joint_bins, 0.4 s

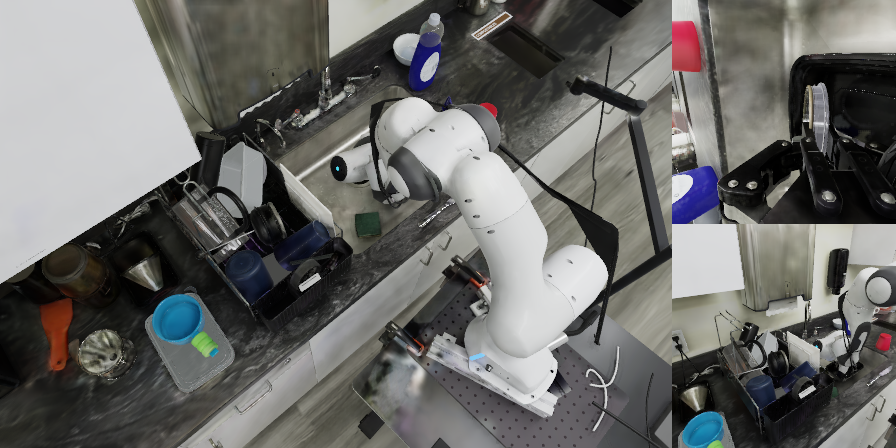R joints -6 57 -10 -101 -74 132 59, 541 -316 89, -10 -81 -58, 8 58 -81, 16. Camera 69 466 1367, 32 -32 -89, -70 -71 0

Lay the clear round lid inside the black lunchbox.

128 134 128 132 128 129 130 0
